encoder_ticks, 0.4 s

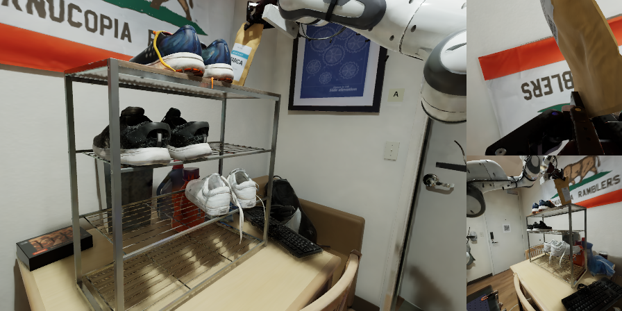R joints 128 -23 -127 -51 -28 140 21, 740 -229 864, 93 -25 -27, 31 92 23, 4. Camera 191 497 541, 62 -77 -16, -77 -63 6
3508,1790,600,1468,1732,3642,2285,4

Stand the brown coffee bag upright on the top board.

3488,1811,604,1426,1737,3678,2296,0
